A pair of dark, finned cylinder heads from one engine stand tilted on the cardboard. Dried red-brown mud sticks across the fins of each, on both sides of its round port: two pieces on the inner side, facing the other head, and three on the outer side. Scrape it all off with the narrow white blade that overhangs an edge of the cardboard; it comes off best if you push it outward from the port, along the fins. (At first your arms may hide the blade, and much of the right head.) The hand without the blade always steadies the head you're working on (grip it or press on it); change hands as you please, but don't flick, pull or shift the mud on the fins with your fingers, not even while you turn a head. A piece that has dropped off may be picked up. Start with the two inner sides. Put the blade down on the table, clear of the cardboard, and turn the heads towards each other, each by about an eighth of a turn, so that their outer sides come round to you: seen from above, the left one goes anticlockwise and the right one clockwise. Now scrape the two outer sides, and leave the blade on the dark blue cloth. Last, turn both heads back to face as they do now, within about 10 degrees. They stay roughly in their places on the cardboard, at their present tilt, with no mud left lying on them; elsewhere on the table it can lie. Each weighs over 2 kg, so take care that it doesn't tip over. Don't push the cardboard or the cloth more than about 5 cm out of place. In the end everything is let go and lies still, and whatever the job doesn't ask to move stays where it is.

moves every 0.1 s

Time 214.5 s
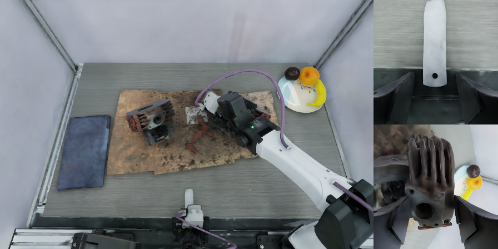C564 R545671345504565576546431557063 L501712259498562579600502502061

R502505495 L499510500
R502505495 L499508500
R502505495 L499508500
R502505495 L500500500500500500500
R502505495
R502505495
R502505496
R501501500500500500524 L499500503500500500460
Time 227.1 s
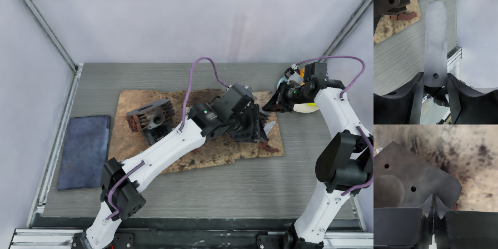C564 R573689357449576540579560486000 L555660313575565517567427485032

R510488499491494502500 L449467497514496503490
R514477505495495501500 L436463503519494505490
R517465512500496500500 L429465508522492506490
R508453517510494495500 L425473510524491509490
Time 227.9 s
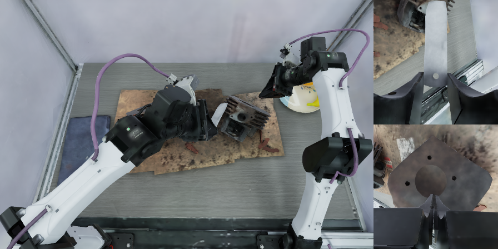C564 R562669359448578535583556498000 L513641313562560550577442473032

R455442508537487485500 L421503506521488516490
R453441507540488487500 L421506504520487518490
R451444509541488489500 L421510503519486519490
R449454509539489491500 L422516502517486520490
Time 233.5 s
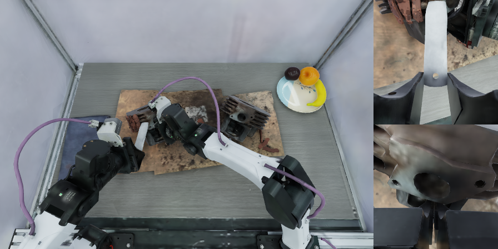C564 R474687331438561548569514571000 L461665305530559575594467488032

R495501509504499502500 L509509508500503495490
R496503506503499501500 L507508510501502497490
R496505505503499501500 L506507510501502498490
R496509504 L505506511502502499490
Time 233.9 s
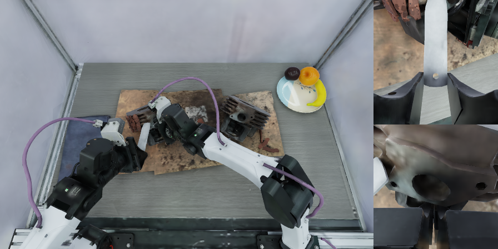C564 R474688332438561548569514571000 L463669306533561572593464488032

R497509504 L502506512503502499490
R497508504 L500505514504502499490
R497508504 L496503512505502500490
R497509504 L496502508505504501490
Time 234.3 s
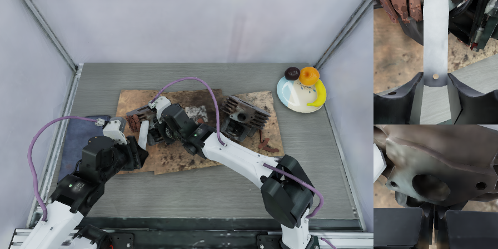C564 R474688332438561548569514571000 L463672308535561571592463487032

R497508504 L494499505506505500490
R497509504 L492497503507506499490
R497508504 L489495502508506498490
R497508504 L488494501509506497490
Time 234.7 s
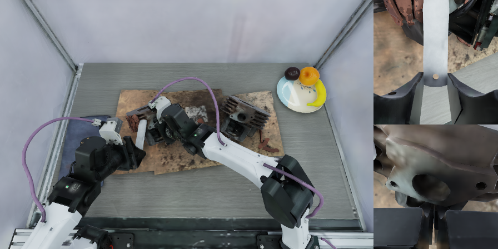C564 R474688332438561548569514571000 L460672309539557572590461482032

R497508504 L489496499509508496490
R497508504 L490499498508509496490
R497508504 L490500498507509496490
R497508504 L490501499507509496490
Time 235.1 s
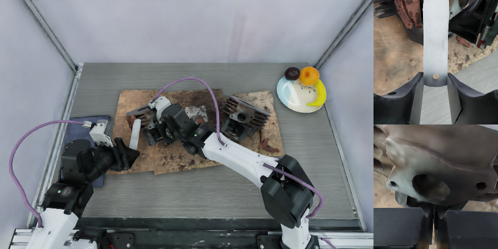C564 R474688332438561548569514571000 L455672309545551573587457477032

R497508504 L491504498506510495490
R497508504 L491506499506511495490
R497508504 L490509499506511495490
R497508504 L491511500505512494490
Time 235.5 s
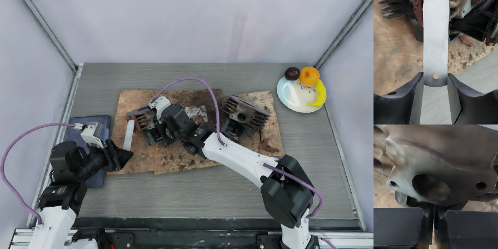C564 R474688332438561548569514571000 L449675310550547573584452473032

R497508504 L494509498506514493490
R497508504 L494508498507514493490
R497508504 L494509496506512494490
R497508504 L496508495505512495490
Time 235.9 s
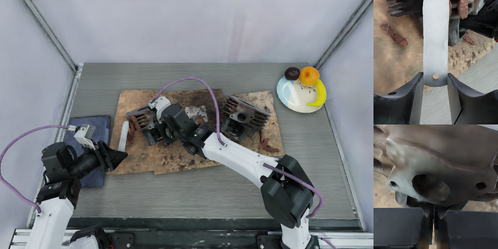C564 R474688332438561548569514571000 L444680310556543571579447470032

R497508504 L496504490503510496490
R497508504 L495501485500508496490
R497508504 L496484487502506498490
R497508504 L499469490503505500490
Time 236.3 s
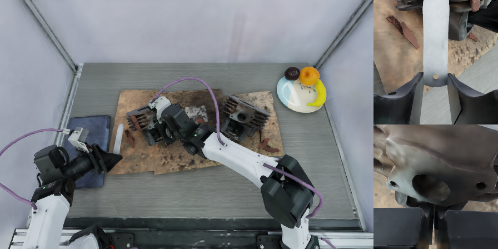C564 R474688332438561548569514571000 L439682309556543571578446470032

R497508504 L505455496505506500490
R497508504 L509446501507506501490
R497508504 L510459499506505500490
R497508504 L511477495502505498490
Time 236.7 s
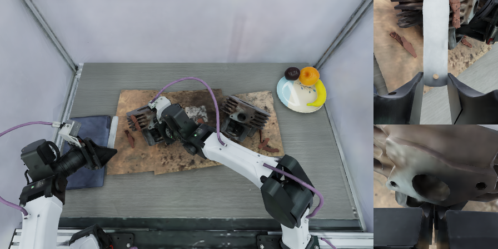C564 R474688332438561548569514571000 L438670310555539573580451466032

R497508504 L511489493499505497490
R497508504 L510492493499505497490
R497508504 L510491494500505498490
R497508504 L509490496500505498490
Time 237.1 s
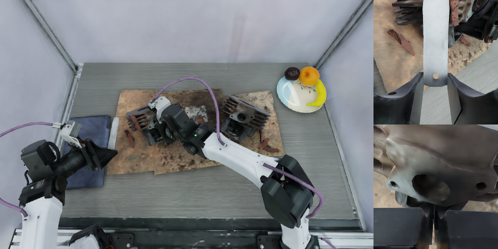C564 R474688332438561548569514571000 L439671309556541572579449467032

R497508504 L508489497501504498490
R497508504 L506490498502504499490
R497508504 L504494498
R497508504 L502498498
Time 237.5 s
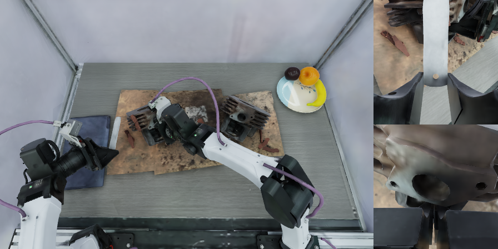C564 R474688332438561548569514571000 L440668309559539571578448464032

R497508504
R497508504
R497508504
R497508504
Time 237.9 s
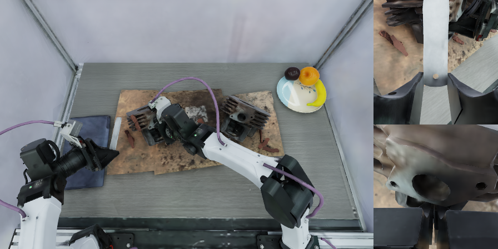C564 R474688332438561548569514571000 L441668308560539570577448463032

R497508504
R497508504
R497508504
R497508504 L504500497493497496490
R497508504 L509500493485495493490
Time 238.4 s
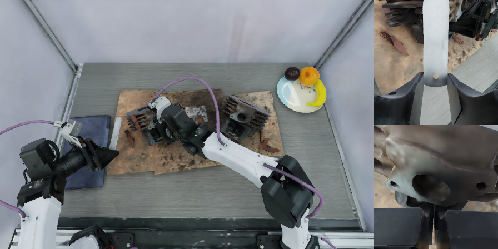C564 R474688332438561548569514571000 L441668308560539570577447463032

R497508504 L516498489476493488490
R497508504 L520498487470491485490
R497508504 L521499486466490484490
R497508504 L522502487463489483490
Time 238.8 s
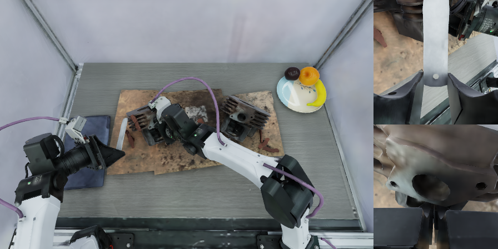C564 R474688332438561548569514571000 L447664306563544564571435474032

R497508504 L521503491465488485490
R497508504 L520503495467487487490
R497508504 L521501503476487492490
R497508504 L523499510484487497490
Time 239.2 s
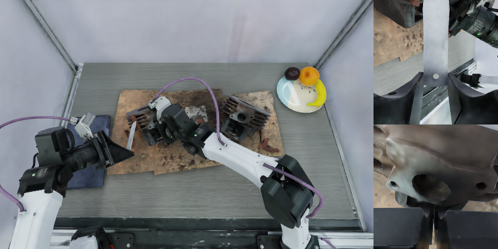C564 R474688332438561548569514571000 L457661303567552553563422498032

R497508504 L522501513490489500490
R497508504 L519503515494491501490
R497508504 L509504516497491501490
R497508504 L502506516498492501490
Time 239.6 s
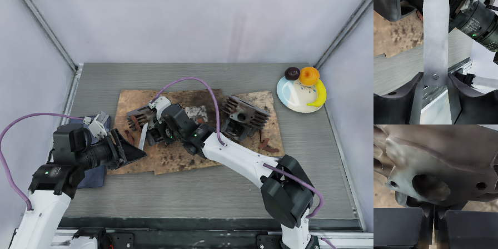C564 R474688332438561548569514571000 L464661303566556550563422504032

R497508504 L497506515499493502490
R497508504 L496506512499494502490
R497508504 L496506511499495502490
R497508504 L496504510500495501490
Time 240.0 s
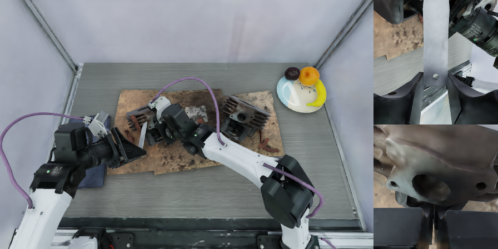C564 R474688332438561548569514571000 L464662304565556551563422506032

R497508504 L497504510500495501490
R497508504 L497504510500495501490
R497508504 L497504508500496501490
R497508504 L498504505
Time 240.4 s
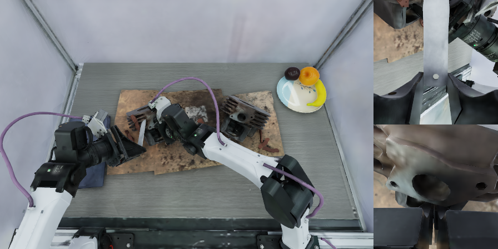C564 R474688332438561548569514571000 L464662306563556553563423507032

R497508504 L499504502
R497508504 L499503500
R497508504 L500503499
R497508504 L500504498
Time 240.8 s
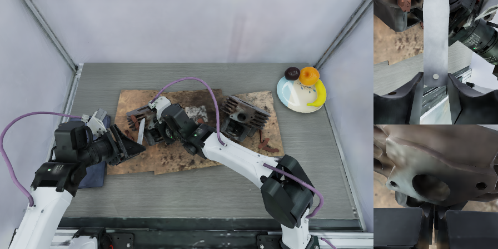C564 R474688332438561548569514571000 L463662307562556555563423508032

R497508504 L500504498
R497508504 L500504498
R497508504 L500504497
R497508504 L500503498
R497508504 L500503498
R497508504 L501502498
R497508504 L501502498
R497508504 L501502498
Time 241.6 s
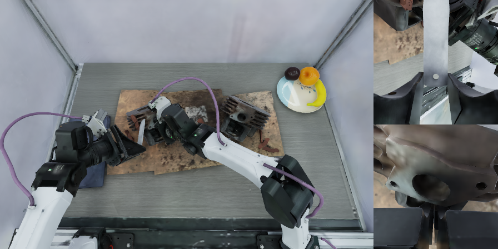C564 R474688332438561548569514571000 L463663307562557554563423508032

R497508504
R497508504
R497508504
R497508504
R497508504 L502501500501499500490
R497508504 L503503502503498500490
R497508504 L503507503502498500490
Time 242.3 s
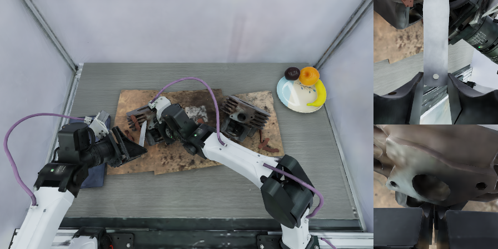C564 R474688332438561548569514571000 L464665306563557553563423509032

R497508504 L501508506501498500490
R497508504 L497505508
R497508504 L495505508502499499490
R497508504 L492507506502501499490
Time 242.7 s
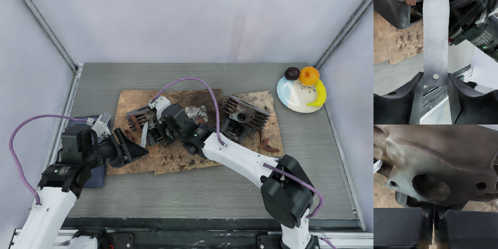C564 R474688332438561548569514571000 L465667306563556553563422508032

R497508504 L490508505503503498490
R497508504 L486508503503503499490
R497508504 L485509503502502499490
R497508504 L484509502502501500490
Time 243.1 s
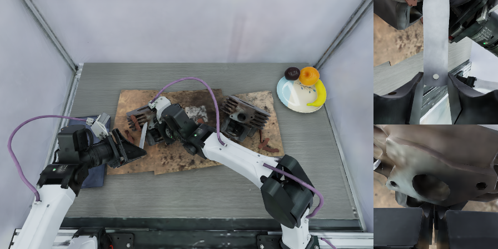C564 R474688332438561548569514571000 L463667306569552551559420502032

R497508504 L483509501501500500490
R497508504 L482510500500500500490
R497508504 L482510500500499500490
R497508504 L482512500499499499490
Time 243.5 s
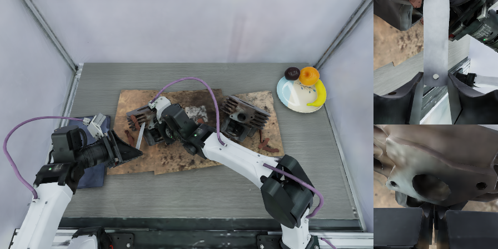C564 R474688332438561548569514571000 L460668306572548550557418498032

R497508504 L482513500499499499490
R497508504 L481515499498500499490
R497508504 L480516498497500499490
R497508504 L479517498496499499490
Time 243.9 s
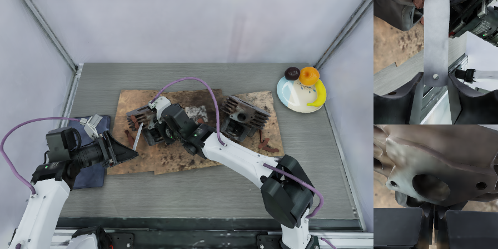C564 R474688332438561548569514571000 L457668305576543548553415493032

R497508504 L478518498495498499490
R497508504 L478519498494497500490
R497508504 L478521499493497501490
R497508504 L476517497492495503490
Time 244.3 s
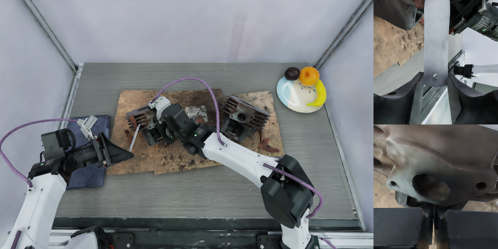C564 R474688332438561548569514571000 L454670305581537546547413488032

R497508504 L474514496491493505490
R497508504 L474499498492491507490
R497508504 L477483501495492508490
R497508504 L487468505498495507490
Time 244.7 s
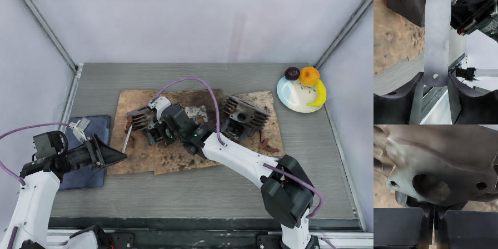C564 R474688332437561548569514571000 L447670305576543549551414496032

R497508504 L496459506500498504490
R497508504 L500468502
R497508504 L502479498
R497508504 L502487496497499500490
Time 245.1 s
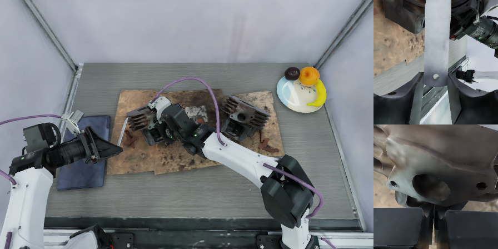C564 R474688332437561548569514571000 L446664307574544551554416495032

R497508504 L501490496497498500490
R497508504 L501490497
R497508504 L500489498
R497508504 L501489498
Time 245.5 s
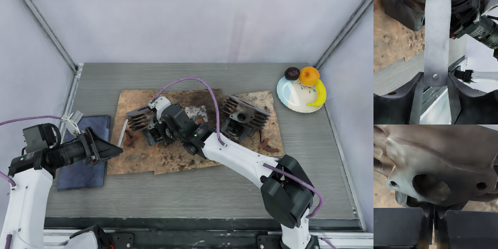C564 R474688332437561548569514571000 L446663306573546551554416497032

R497508504 L500491500
R497508504 L500496500
R497508504
R497508504
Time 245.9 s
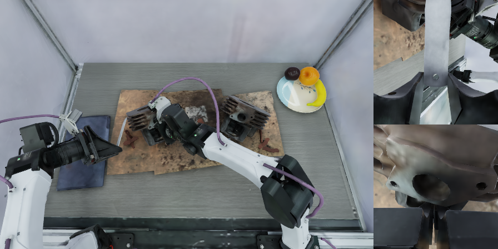C564 R474688332437561548569514571000 L446661306573546551554416498032

R497508504
R497508504
R501504498501500500500 L490505505503497508490
R505500492501500499500 L480510509505493515490
R513495484500500496500 L467514514508489524490
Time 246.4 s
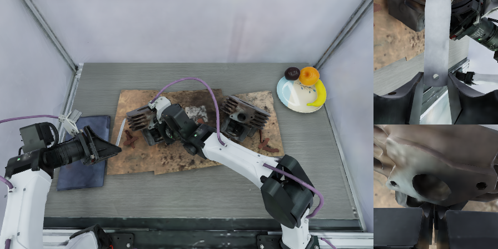C564 R474688332437561549569514571000 L445663307569550553559419500032

R522490478499500494500 L457515517511486531490
R538481479500499489540 L446520518510484537490
R548467483503499487540 L439526518508482539490
R562460490504497483540 L435535514502481540490
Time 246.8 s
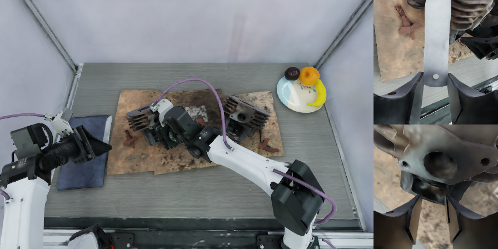C564 R477685328439563547568512572037 L435665310548561563577437502032

R576463499506498478540 L433543511498480539490
R583464509507498477540 L432552507492480538490
R584462512507497476533 L431556506488480537490
R582458509507495477511 L433556507486482535490
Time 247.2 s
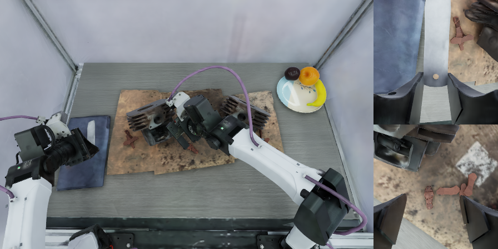C564 R501676331453573549568494573084 L417678312510576564592469523032

R580453507507494477505 L435557507485484533490
R581453502506493477500 L446557506486488528490
R582456498504493477500 L454556505489491524490
R582459494503493477500 L468552503493494518490
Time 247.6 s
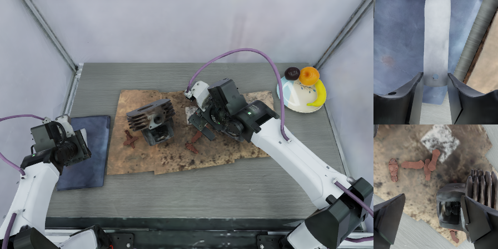C564 R522666335465578551562479575086 L405695314486585551593494535032

R582461492501493477500 L478549501495496512490
R574465493501494480500 L487538500498497508490
R565468496501494483500 L491529501500498505490
R549479497501495487500 L494519501502499504490
